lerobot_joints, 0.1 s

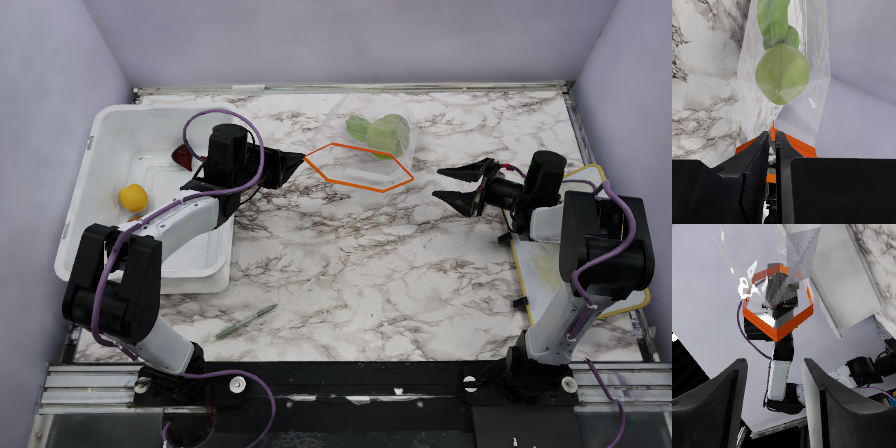R joints -8 102 38 41 -68 98, 357 -181 161, 47 87 -14, -50 13 -85, 43. L joints -17 89 51 9 11 -92, 411 113 175, 76 -43 -49, 49 -12 86, 7. Camera -195 16 970, 50 2 -87, 0 -100 -2
{"right_j1.pos": -7.6, "right_j2.pos": 101.8, "right_j3.pos": 38.5, "right_j4.pos": 41.0, "right_j5.pos": -67.7, "right_j6.pos": 98.5, "right_grip.pos": 47, "left_j1.pos": -17.3, "left_j2.pos": 89.5, "left_j3.pos": 51.0, "left_j4.pos": 8.8, "left_j5.pos": 11.2, "left_j6.pos": -91.9, "left_grip.pos": 7}

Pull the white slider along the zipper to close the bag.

{"right_j1.pos": -7.5, "right_j2.pos": 101.7, "right_j3.pos": 38.2, "right_j4.pos": 41.4, "right_j5.pos": -67.4, "right_j6.pos": 98.2, "right_grip.pos": 48, "left_j1.pos": -17.2, "left_j2.pos": 89.5, "left_j3.pos": 51.0, "left_j4.pos": 8.8, "left_j5.pos": 11.2, "left_j6.pos": -91.9, "left_grip.pos": 0}
